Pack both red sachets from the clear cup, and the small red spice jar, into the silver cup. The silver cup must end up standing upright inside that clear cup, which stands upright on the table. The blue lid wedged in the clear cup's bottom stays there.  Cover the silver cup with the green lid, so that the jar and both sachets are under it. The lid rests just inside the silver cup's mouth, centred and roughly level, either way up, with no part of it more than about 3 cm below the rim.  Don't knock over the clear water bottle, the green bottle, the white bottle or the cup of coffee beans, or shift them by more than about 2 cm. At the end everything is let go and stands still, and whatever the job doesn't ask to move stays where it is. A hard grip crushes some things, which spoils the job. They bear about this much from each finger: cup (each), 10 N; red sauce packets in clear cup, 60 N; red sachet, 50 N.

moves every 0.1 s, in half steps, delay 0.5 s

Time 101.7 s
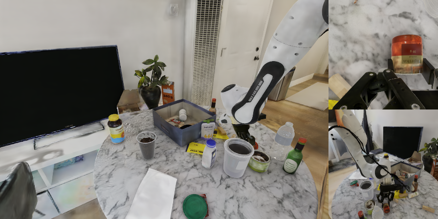C527 R610641410541591492513485402045e614487353

R499502496
R499502496
R499502496
R499502496
R499502496
R499502496
R499502496
R499502496
R499502496
R499502496
R501502496
R501502496
R501482496
R501462496
R491430489498492514490
R482398484498486529490
R473370479497480541490
R474356471496478547490
R473352463494476549490
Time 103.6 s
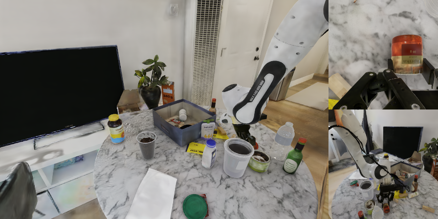C527 R610641410540591492514485402045e616484352

R470356455494476549490
R465366450492474549490
R459372447492474549490
R454382439490474548490
R449386434488474546490
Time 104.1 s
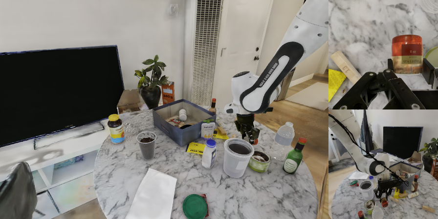C527 R605626406519598491529486405045e627473344

R444400429486476544490
R440410429483478542490
R450428440486482534490
R446444438484482532490
R444454439484482532490
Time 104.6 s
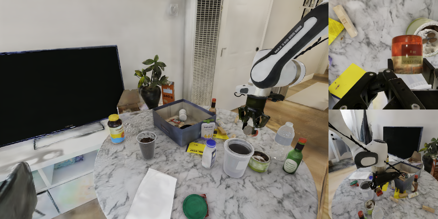C527 R597608399492599487545492411045e639462331

R442460439484484530490
R456466457487488524490
R461472463488490520490
R461478467490490519490
R461482467490490517490
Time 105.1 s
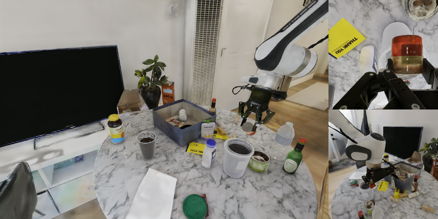C527 R588597387471593476556496417045e644458322

R462484469490492515490
R464486474490492513490
R465486478492492513490
R467488482492494513490
R465486482492494513490
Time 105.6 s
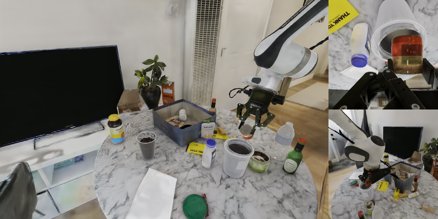C527 R582595380462587468562498421045e644458321

R467486482492494513490
R470486486491494509490
R475484491493496507490
R475482495495496507490
R476480499495496507490
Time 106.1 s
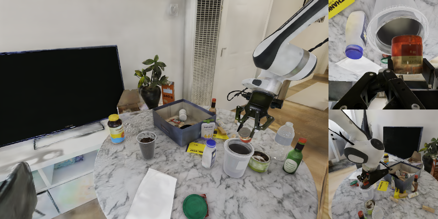C527 R579596376458583464564500423045e643458322

R476480499495496507490
R476480499495496507490
R480482503497498504490
R489488506
R495496505
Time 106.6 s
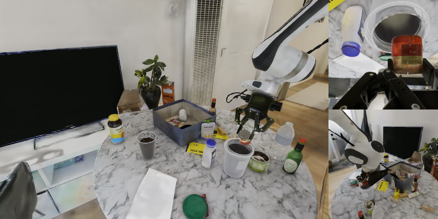C527 R578597374457582462565500424045e642458323

hold
hold
hold
hold
hold
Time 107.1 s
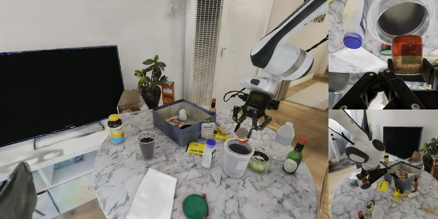C527 R575594374455580460566500425045e642458323

hold
hold
R502514502
R504530501
R504554501
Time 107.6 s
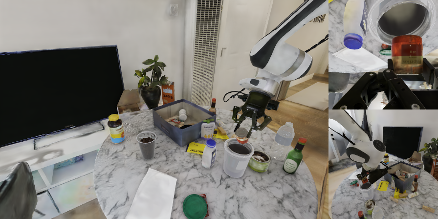C527 R575594374455580460566500425045e642459324

R504572503
R505566507
R503564508
R499556510
R499550510506500499490
R499544508506498499490
R499534508506498499490
R499528508506498499490
